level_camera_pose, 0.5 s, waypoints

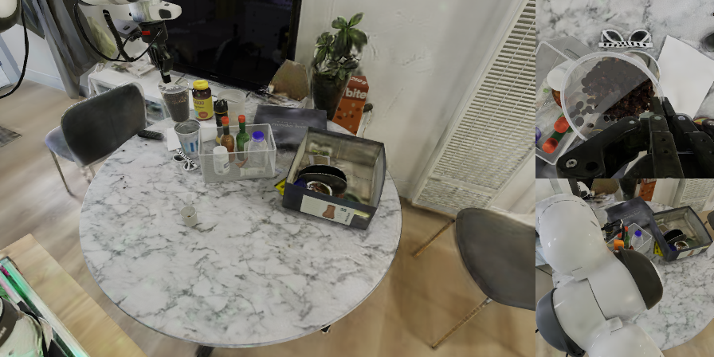R -308 438 888, 8 99 -8, -66 11 74, 4. Camera 735, 2 70 71, 100 -3 0
R423610472508599492434511574004

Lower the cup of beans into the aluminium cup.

R424616477512599491426514565000
